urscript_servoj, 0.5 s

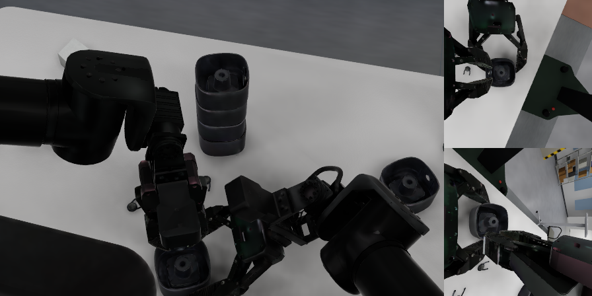R joints -45 -25 69 -55 -17 -18 68, 377 12 9, -33 75 -57, 92 40 0, 82. L joints -80 24 -104 -87 -7 -2 -70, 405 21 52, -12 -6 -99, -41 91 0, 26. Camera -13 -144 951, 55 13 -83, 23 -97 0
servoj([-0.7927, -0.4308, 1.2088, -0.9622, -0.2965, -0.3216, 1.1801]) # right
rq_move(35) # right
servoj([-1.3963, 0.4225, -1.8174, -1.5101, -0.1203, -0.0374, -1.2152]) # left
rq_move(185) # left

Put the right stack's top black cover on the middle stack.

servoj([-0.7985, -0.4729, 1.1997, -1.0514, -0.3102, -0.2559, 1.1702]) # right
rq_move(144) # right
servoj([-1.4015, 0.6705, -1.7383, -1.8082, -0.0437, 0.2870, -1.1492]) # left
rq_move(183) # left
